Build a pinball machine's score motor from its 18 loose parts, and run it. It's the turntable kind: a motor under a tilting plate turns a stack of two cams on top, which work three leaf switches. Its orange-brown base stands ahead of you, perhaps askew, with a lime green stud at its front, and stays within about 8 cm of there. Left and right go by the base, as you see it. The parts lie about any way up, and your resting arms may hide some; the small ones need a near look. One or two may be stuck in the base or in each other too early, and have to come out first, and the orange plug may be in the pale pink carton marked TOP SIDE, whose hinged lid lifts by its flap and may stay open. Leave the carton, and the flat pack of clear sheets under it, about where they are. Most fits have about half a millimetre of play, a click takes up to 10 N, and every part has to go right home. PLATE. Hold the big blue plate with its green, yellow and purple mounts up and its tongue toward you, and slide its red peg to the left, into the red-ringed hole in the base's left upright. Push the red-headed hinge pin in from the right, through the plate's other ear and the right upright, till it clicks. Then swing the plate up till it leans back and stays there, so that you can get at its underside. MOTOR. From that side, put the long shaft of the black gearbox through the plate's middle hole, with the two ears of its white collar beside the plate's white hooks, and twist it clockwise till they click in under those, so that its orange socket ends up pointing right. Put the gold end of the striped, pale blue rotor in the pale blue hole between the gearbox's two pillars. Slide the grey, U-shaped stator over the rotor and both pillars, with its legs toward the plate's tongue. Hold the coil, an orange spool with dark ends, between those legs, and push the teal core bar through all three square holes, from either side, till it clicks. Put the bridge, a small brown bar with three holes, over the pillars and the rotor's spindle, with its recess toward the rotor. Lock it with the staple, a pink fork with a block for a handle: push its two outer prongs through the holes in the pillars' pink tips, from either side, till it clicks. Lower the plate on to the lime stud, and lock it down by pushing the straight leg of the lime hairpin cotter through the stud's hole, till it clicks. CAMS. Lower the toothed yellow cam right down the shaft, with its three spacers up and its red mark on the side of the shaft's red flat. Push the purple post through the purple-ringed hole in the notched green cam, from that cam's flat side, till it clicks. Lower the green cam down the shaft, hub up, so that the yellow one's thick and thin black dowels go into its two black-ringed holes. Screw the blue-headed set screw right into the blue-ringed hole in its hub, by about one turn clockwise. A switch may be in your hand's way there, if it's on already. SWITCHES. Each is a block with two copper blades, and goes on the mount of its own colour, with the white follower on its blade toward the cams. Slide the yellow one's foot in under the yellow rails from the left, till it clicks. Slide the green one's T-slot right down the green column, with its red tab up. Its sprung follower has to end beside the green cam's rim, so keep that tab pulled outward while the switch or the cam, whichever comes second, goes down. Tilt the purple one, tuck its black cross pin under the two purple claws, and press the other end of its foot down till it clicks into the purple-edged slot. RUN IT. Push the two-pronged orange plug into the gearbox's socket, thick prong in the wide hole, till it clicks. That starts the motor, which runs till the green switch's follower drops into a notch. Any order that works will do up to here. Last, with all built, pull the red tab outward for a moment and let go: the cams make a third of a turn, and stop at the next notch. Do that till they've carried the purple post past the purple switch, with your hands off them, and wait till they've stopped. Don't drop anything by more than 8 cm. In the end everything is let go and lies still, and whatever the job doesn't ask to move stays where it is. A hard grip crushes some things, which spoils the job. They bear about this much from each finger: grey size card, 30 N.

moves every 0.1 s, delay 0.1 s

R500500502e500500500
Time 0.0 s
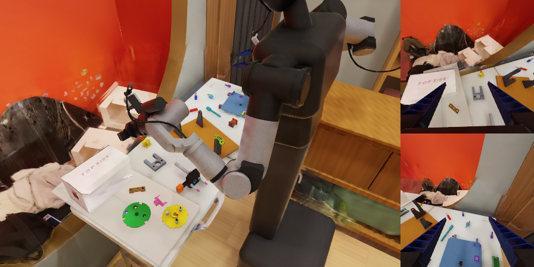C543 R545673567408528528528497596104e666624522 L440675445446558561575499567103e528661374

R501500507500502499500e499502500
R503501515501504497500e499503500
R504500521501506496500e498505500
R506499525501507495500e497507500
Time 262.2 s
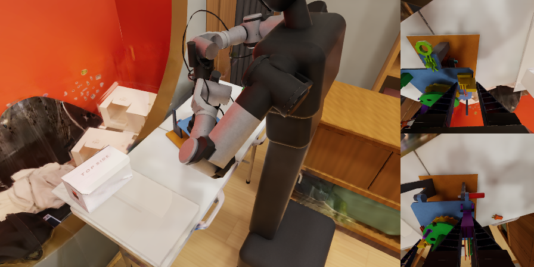C543 R511702508502600497579500561022e561626544 L498707465484597520421500439047e504652386

R501502500 L502481496
R501504500 L503476496
R500505501 L504477499507517500477
R500505501e498496500 L504481501514534499476
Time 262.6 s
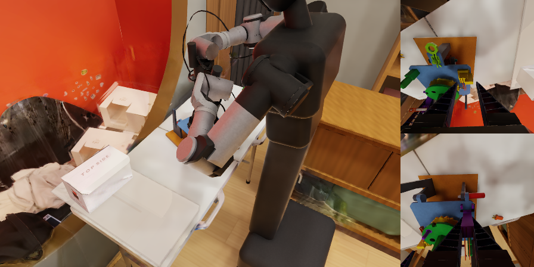C543 R511703508502600497579500561022e561627544 L499700463485596523417501444042e502649383

R500503502e498494501 L503485499515538498487
R499501503 L503486500515539498500
R499501505 L501489501515539498500
R499501505 L501490502516539497500e499485489
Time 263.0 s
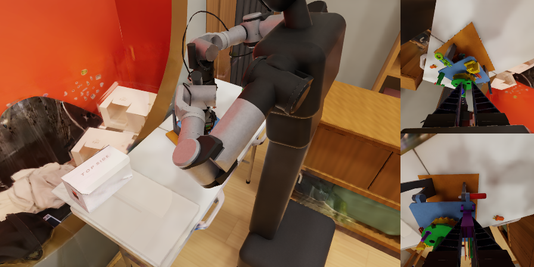C543 R511704507502600496579501561022e560626544 L503693464509589545400510500024e501635366

R498501505 L500492503515538497500e497500504
R499501504 L499494503512527498500
R499501504 L499493505514531498500
R499501504 L500496503513532498500
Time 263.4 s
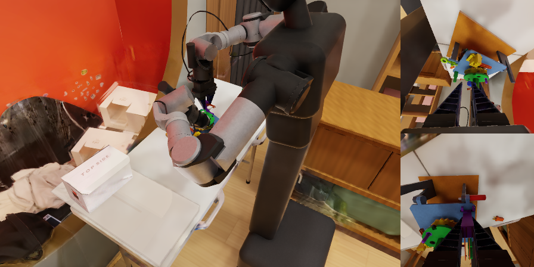C543 R510704508502600496579500561022e560625544 L504691465534580550412508547024e499632366

R498501505 L499498503511529498500
R499501504 L499500502507521498500
R499501504 L499500502505514498500
R500501503 L500501501503506499500
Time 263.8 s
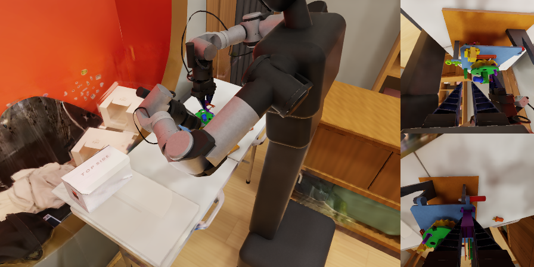C543 R509704509502600496579500562022e560625544 L505690466554572544437501577024e495636375

R500501503
R500501503
R500501503
R500501502
R500501502
R500501502
R500501502
R500501502
R500501502
R500501502
R501501502
R501501502
R501501502502501501490
R501501502505502503490
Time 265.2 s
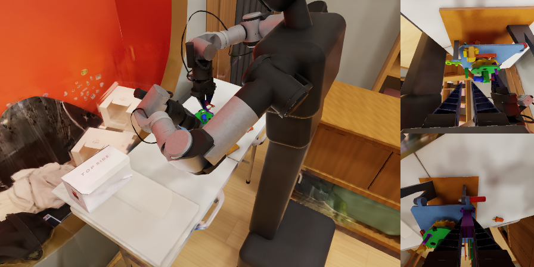C543 R509704509502600497579500561022e560625544 L505690466556571543439500579024e495637377

R502502501508501505490
R502502500510500507490
R502502499510499508490
R502502499510499508490
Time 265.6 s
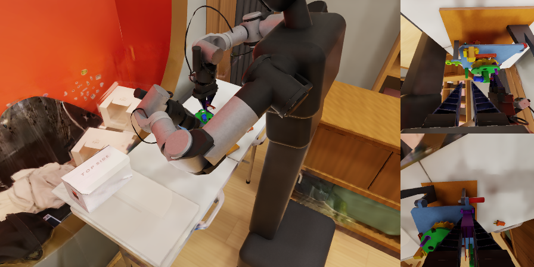C543 R510704509494599508580500560022e560625545 L505690466556571543439500579024e495637377

R502503498510500508490
R502504498511500508490
R502503499506500505490
R501503499e498496500
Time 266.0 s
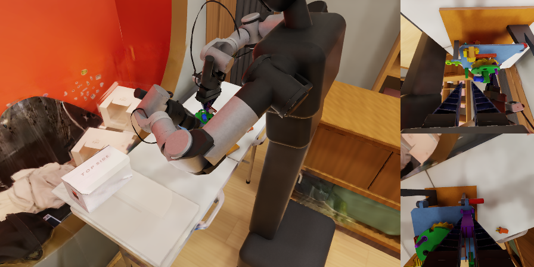C543 R510704509483596522580500560022e560626544 L505690466556571543439500579024e495637377

R501503499e498496501
R501503499
R501503499
R501503499
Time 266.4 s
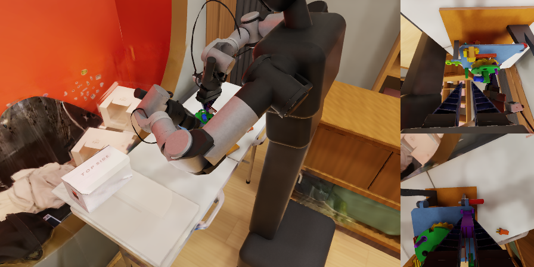C543 R510704509483596523580500560022e559625544 L505690466556571543439500579024e495637377

R501503499
R501503499
R501503499
R501503499
R501502499
R501503499
R501503499
R501502500
R500501501
R500501500500500500514
R500501500500500500511
R501500500500500500509
R500499499
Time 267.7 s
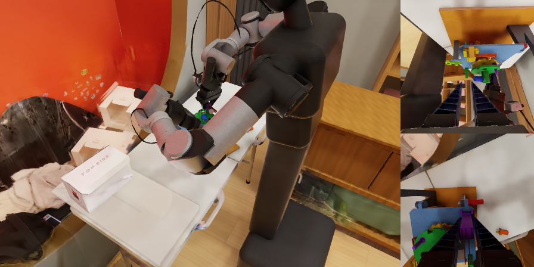C543 R510705509483596523580500560032e559625544 L505690466556571543439500579024e495637377

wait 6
R501492498
R503484496
R503472493
R504466492
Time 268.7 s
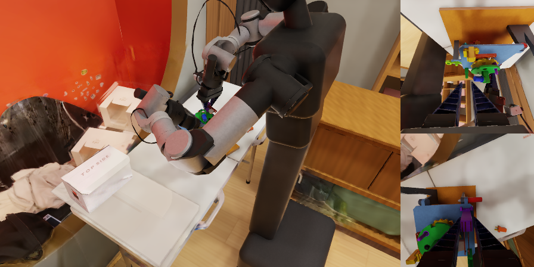C543 R512701508483596523580500560032e559622545 L505690466556571543439500579024e495637377

R507465504496494496500e502468514
R511468518493489491500e513463524
R515487541492491492505
R521508548490493492505
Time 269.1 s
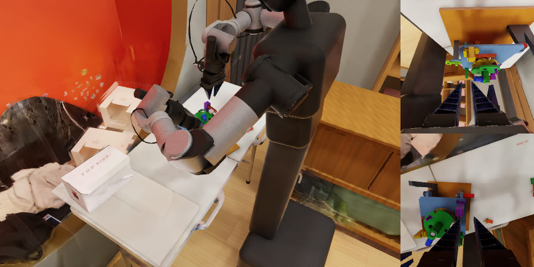C543 R516688512489598514573498569033e563613551 L505690466556571543439500579024e495637377

R530521554492496492500
R529523551493498495500
R533526550494498495500
R533527551495498496500
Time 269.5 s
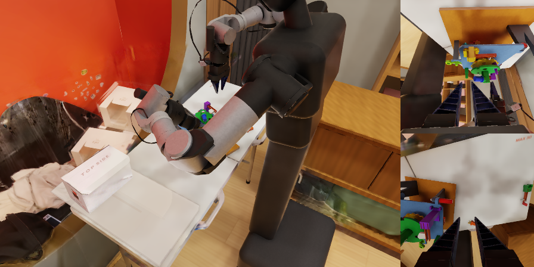C543 R527696533498600502567500574036e580612562 L505690466556571543439500579024e495637377

R534528549495498497500
R536528550496499498500
R537527549498498499500
R537526549499498499500
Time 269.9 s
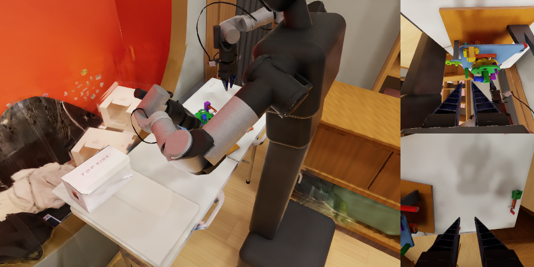C543 R541707554501600496563503577036e595612566 L505690466556571543439500579024e495637377

R538527548500497499500
R539527549501497499500
R540526548501497499500
R540525549502497500500
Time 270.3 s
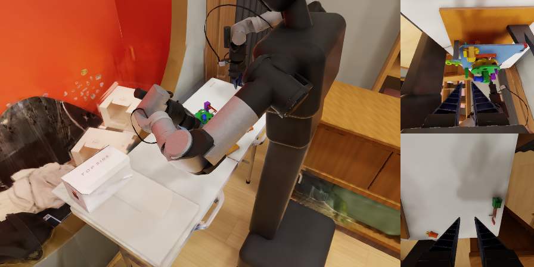C543 R555717574501600496558503581036e605613566 L505690466556571543439500579024e495637377

R536523542502497500500
R532520535502497500500
R520516521
R511514510
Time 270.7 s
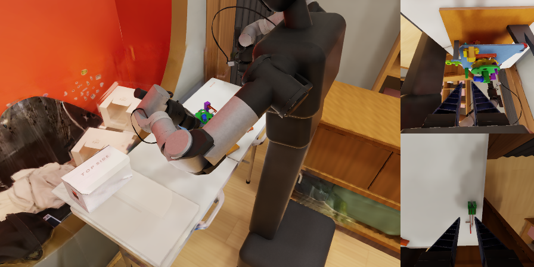C543 R569725590501600499554501584036e610615566 L505690466556571543439500579024e495637377

R502508502
R501503501
hold
hold
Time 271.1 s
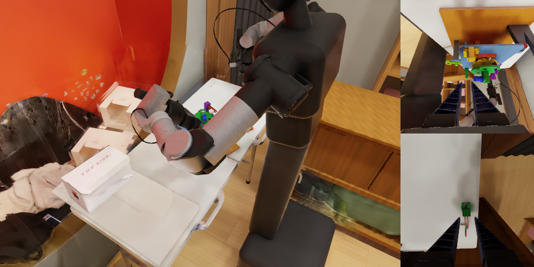C543 R571728592501600499554501584036e610617565 L505690466556571543439500579024e495637377

R499501498
R499501498
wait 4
R500505499500499500500
R499511499501498500500
R500515500
R502517500
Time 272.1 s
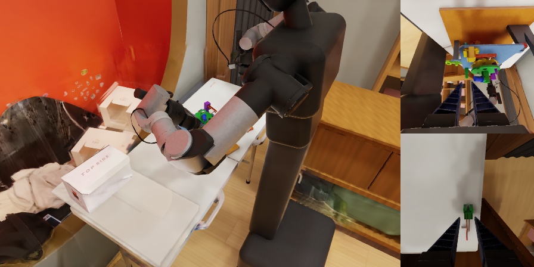C543 R569731591500600499552501585036e609619565 L505690466556571543439500579024e495637377

R503513501
R504508502
R503504502
R503503501
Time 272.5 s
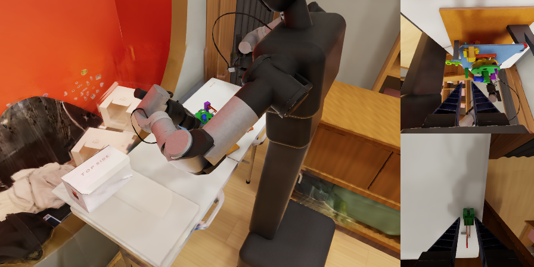C543 R570735591500600499552501585036e607622564 L505690466556571543439500579024e495637377

R502502501500500500463
R502501501500500500463
R502500500500500499477
R502500500500500499479
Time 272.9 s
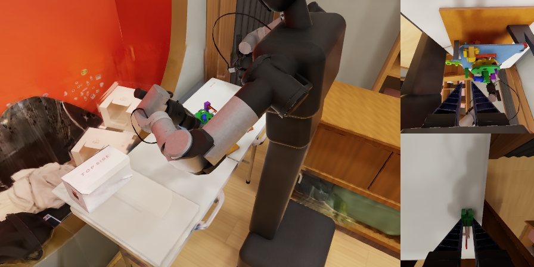C543 R570736591500600499552501585021e607623564 L505690466556571543439500579024e495637377

R501500500500500500479
R501500501500500500479
hold
hold
hold
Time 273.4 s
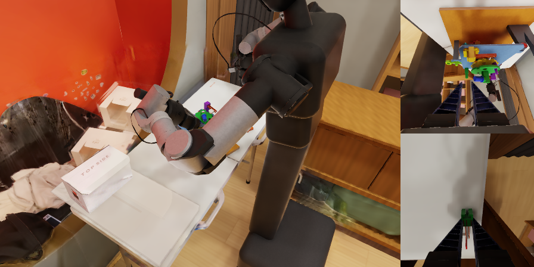C543 R570736591500600499552501585021e607622564 L505690466556571543439500579024e495637377

hold
R500490499
R499481499
R484471483497508499490
R470467464495515499490
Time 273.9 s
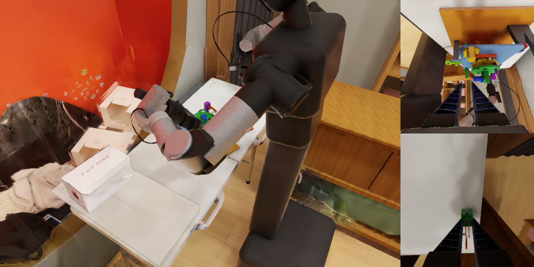C543 R570731589502600498555501584021e608620565 L505690466556571543439500579024e495637377

R460467453494516499490
R463470451494516498490
R462471448496516498490
R464470447497516497490
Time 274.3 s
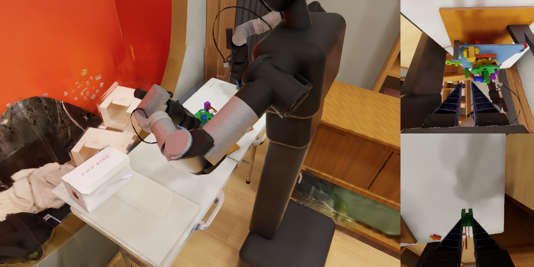C543 R557719571504599489575504566021e604615566 L505690466556571543439500579024e495637377

R466469447498516496490
R468469446499517496490
R470469445501517497490
R472469444502517497490
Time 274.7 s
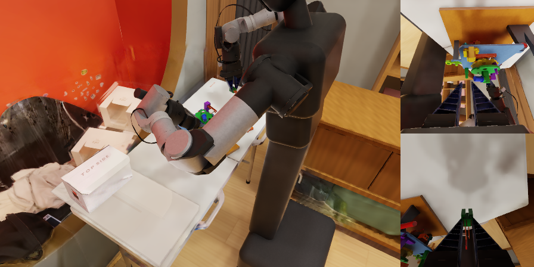C543 R545707548508599486590499543021e595613566 L505690466556571543439500579024e495637377

R474470443504519498490
R476471443505521498490
R479474441506523499490e468504489
R479476440507526500490e464506485
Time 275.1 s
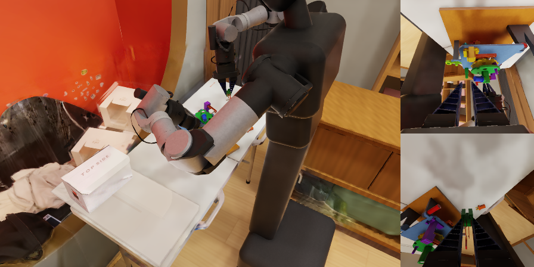C543 R536695525509599490599492510021e584612563 L505690466556571543439500579024e495637377

R484481439506528502490
R490489462504518503490
R492491459504522502490
R491495449505537503490
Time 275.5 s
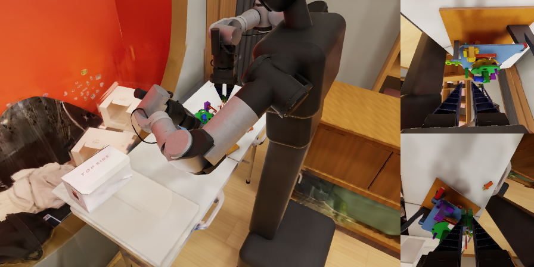C543 R530689504505600495596493473021e571615557 L505690466556571543439500579024e495637377

R492498436504543505490
R497506451503539504490e470513471
R499511459501533503490e477513474
R501513477500518501490
